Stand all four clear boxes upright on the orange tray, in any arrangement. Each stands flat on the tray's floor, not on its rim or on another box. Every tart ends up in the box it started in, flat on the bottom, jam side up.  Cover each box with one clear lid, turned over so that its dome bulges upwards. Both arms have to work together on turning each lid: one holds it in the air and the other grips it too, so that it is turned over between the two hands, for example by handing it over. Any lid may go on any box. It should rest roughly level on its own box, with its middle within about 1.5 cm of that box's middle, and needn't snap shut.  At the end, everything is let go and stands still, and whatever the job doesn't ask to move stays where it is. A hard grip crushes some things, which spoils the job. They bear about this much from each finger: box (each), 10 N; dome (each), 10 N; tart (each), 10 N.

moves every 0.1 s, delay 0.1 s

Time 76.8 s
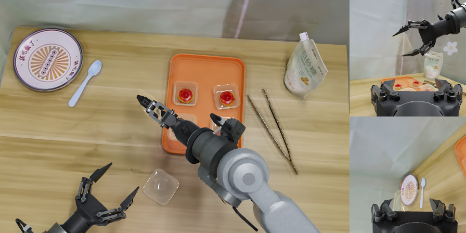C573 R489755335444552564562578490078e593736224 L478770292564515576577487438089e409725158

R521542518511504470500 L523547477483495521500
R519542517511504470500 L523545477483495520500
R518542517511503470500 L519533482487497514500
R518543517511503470500 L515522489492498510500e503507506
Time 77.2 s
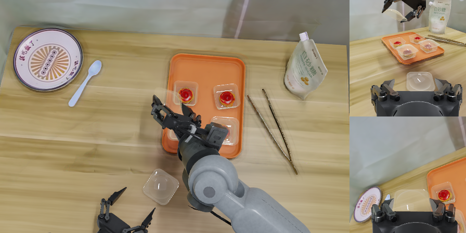C573 R500772344475559577590543495078e589737231 L486790283549550571583497445089e414724154

R518543517511504471500 L507510497496499505500e493505508
R516543516510503472500 L506501499
R511534512507502479500
R508524509506502485500e481507505
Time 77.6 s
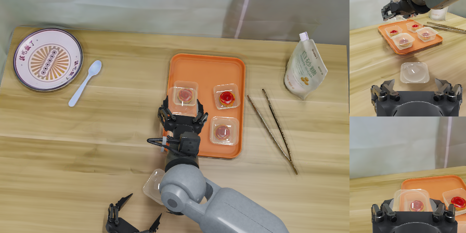C573 R508787350502553585600506494078e582739236 L487793282546554570584499445089e414725155

R503511505503501492500 Le492500504
R499506499 Le492500504
hold
hold
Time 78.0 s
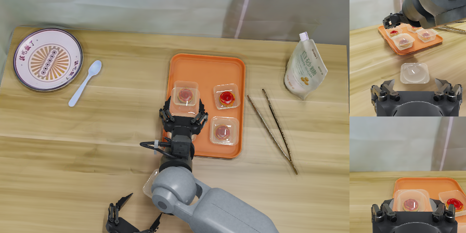C573 R509790351506550586600499493078e578740237 L488793282547554570584499445089e413726157

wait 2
R500507511 L506507510499500501500
R501514522 L513515521498500502500
R503518525 L518520529
R502517522 L519524530499500501500
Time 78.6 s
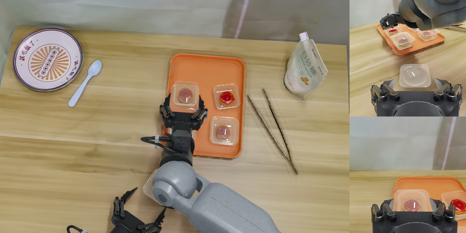C573 R510795357506550586600499493078e576740239 L492797289546556569584499446089e416732163

R501514513 L514521522499500501495e502520531
R500510507 L510515515499500500495e494513526
R500506503501500501514 L505510506499501500495
R499502502501500500512 L502504502500500500495
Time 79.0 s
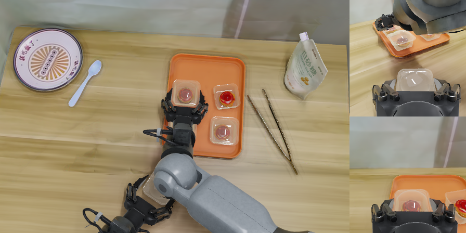C573 R510799361506550586600500493080e574740241 L497803296545557569584499446084e418738172

R500501500500500500509 L500502499500500500495
L500501499500500500495e494500503
L500502499500500500495e495500503
L500501500500500501495
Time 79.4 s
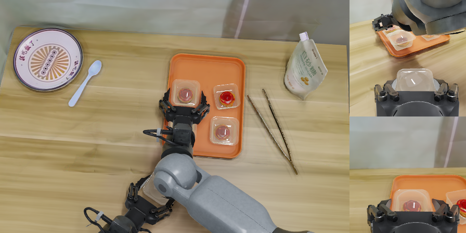C573 R510799361506550586600500493089e574740241 L497803296545557569584499446078e417739173

R500493493
R500486486
R499477481
R500471479 L499501500500500500508e489500506
